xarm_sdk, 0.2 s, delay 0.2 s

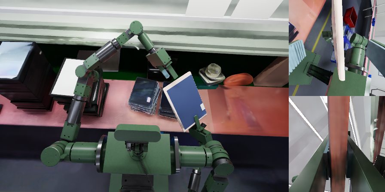R 224 -312 304, 64 37 67, 56 38 -74, 12. L 378 -148 490, -51 -64 -58, -54 -29 79, 86. Camera -100 -15 1176, 46 0 -89, 3 -100 2
right.set_servo_cartesian([223.5, -311.9, 303.8, -47.7, 2.0, -57.8])
right.set_gripper_position(119)
left.set_servo_cartesian([378.4, -147.7, 489.6, 126.4, -11.6, -46.8])
left.set_gripper_position(850)

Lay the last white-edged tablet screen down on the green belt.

right.set_gripper_position(0)
left.set_servo_cartesian([335.9, -182.2, 453.6, 130.6, -7.8, -46.5])
left.set_gripper_position(845)
